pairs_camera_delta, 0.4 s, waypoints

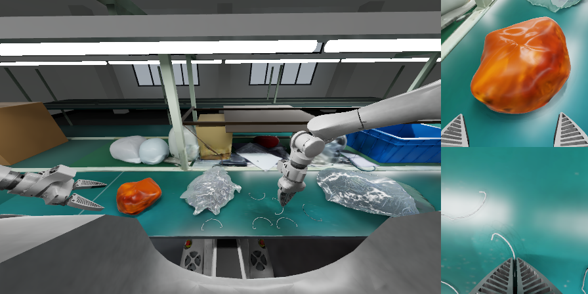R 305 276 606, 0 87 50, 99 -7 11, 1. L -555 231 578, 41 50 76, 51 57 -65, 119. Base. Camera 580, -1 -87 -49

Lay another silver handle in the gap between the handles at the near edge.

R: position x=-62 y=+3 z=-11 rotation rx=+0.1 ry=-20.4 rz=-11.8 grip=-1 | L: grip=-1
